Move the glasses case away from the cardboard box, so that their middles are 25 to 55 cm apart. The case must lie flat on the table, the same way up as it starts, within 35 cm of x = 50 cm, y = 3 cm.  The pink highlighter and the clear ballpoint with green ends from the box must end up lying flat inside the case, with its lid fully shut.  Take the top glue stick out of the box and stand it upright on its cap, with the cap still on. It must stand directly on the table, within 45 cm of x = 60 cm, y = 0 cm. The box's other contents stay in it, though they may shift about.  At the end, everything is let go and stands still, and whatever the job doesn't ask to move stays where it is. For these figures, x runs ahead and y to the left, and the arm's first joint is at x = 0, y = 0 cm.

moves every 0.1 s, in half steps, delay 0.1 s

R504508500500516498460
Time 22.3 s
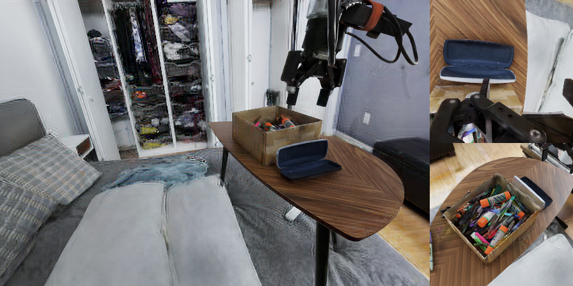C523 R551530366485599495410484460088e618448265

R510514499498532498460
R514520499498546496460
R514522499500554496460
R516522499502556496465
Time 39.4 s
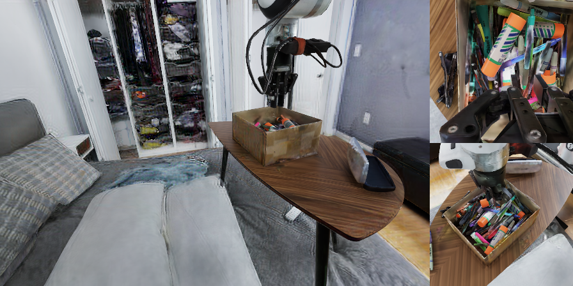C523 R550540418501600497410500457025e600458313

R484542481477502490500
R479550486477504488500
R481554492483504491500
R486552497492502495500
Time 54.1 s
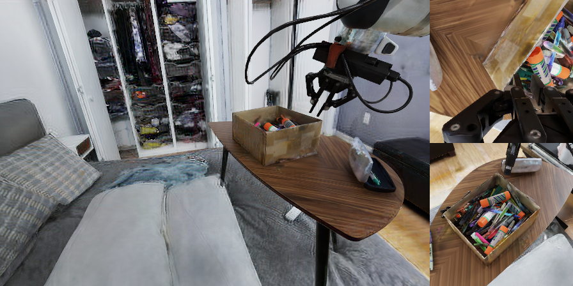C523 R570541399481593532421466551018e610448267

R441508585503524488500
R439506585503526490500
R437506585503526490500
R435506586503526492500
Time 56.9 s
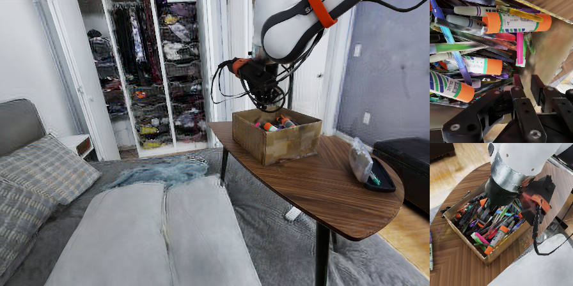C523 R541544431504591541437471572018e604455309

hold
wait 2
R493526509
R485550517
R480564522
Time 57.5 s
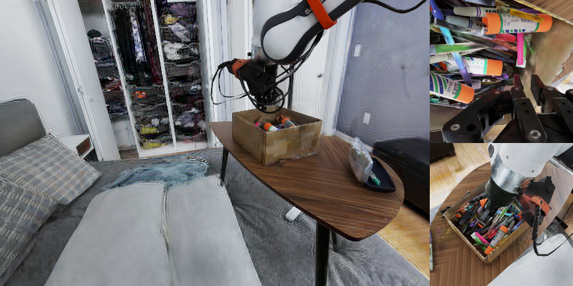C523 R541545431505591541437471572018e603455310

R478566528
R483558532
R489546531
R492532529
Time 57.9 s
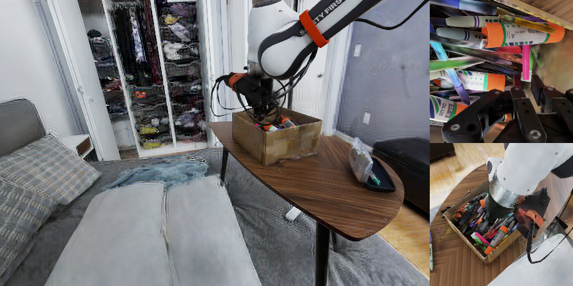C523 R539555433506592539437473573018e603459316

R494524523
R492518521
R492516519
R491514517
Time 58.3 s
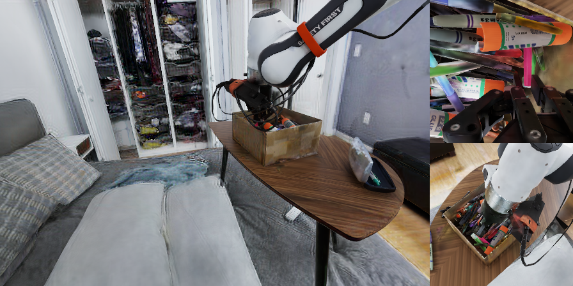C523 R539559435506592539437473573018e603461319

R493514515
R493516515
R495516514
R497514512
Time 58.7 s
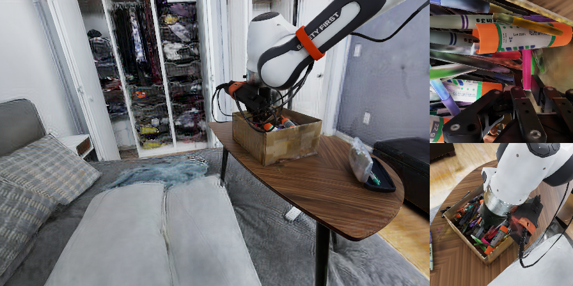C523 R539560437506592539437473573018e602462321

R497512510
R497508508
R497504506
R497504506
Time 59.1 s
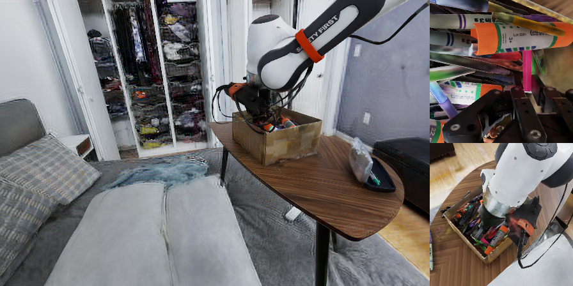C523 R539562437506592539437472573018e602462321

R496504504
R498504500
R498504498
R500504496
